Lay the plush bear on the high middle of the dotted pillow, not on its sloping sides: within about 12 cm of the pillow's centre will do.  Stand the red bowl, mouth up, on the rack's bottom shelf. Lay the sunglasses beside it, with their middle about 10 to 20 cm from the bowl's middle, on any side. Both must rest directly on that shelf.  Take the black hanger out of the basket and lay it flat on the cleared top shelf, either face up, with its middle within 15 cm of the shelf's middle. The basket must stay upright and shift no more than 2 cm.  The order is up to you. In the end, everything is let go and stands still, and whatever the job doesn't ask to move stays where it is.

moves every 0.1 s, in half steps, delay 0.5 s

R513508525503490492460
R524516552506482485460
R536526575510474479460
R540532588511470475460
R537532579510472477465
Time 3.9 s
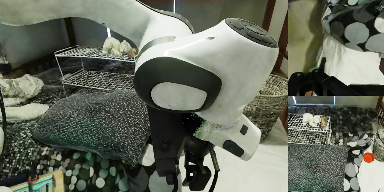C528 R519590332483596524491474596088e419481308

R538532576510470477475
R541530578511470475484
R538526570510472477493
R540528574510472477500
R540528576511470475500
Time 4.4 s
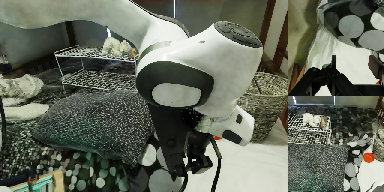C528 R524593343490596526475472593049e422481310

R540526570510472477500
R544528574510472477500
R549528579509470475500
R548524573510472477500
R549528577509472475500
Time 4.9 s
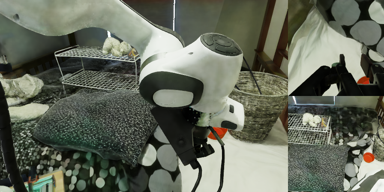C528 R529598356497595530457472586033e426482313

R551530579511470475500
R548528573510472477500
R551530577509472475500
R555532581509470473500
R550528575509472475500
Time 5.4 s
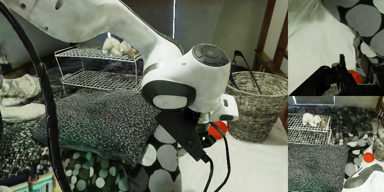C528 R535603370505593536438475574032e433485319

R553532577509472475500
R555534579509470473500
R552530573509474475500
R554534575509472475500
R557534576511472473500
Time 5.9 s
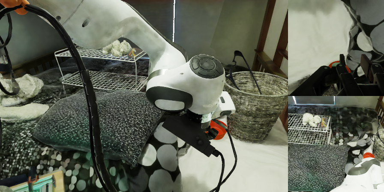C528 R541608383510590543424480561032e440488325

R556530568511474475500
R558534572511474475500
R559536576511472473500
R556532570509474475500
R556534574511474475500
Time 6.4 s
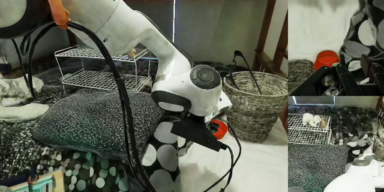C528 R547614398514585550411489544032e449494332

R559536578511472473500
R556532570511474475500
R558534570511476475500
R555532566512478477500
R551528561512480477500
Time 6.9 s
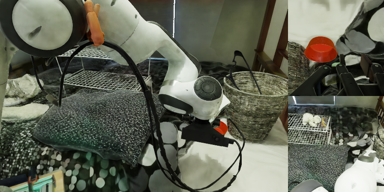C528 R553620411516580558404500527032e458502336

R548524553510482481500
R538514536508490485500
R534510533507492487500
R529506529507492489500
R527504527507492489500
